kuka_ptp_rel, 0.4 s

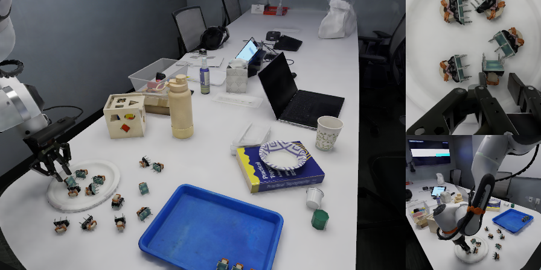R joints 23 46 17 -109 -39 135 -21, 445 314 46, -1 -31 -95, -100 4 0, 32. Camera 20 -385 641, 76 34 -56, 38 -92 -4

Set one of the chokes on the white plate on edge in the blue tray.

PTP_REL {A1 -0.07, A2 0.08, A3 -0.06, A4 -0.46, A5 -0.07, A6 -0.22, A7 -0.14}
GRIP(31.6)
